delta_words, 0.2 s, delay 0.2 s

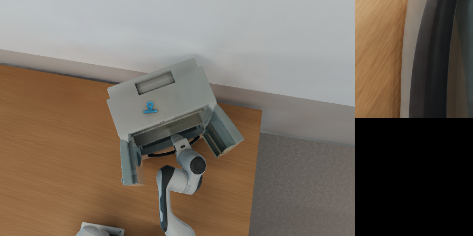R 11 1571 190, -27 92 29, -34 -37 86, 43. Camera 1740, 0 97 22, 100 0 0

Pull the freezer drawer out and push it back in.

R left 2 down 5 away 12 cw 1 tipright 1 open 1
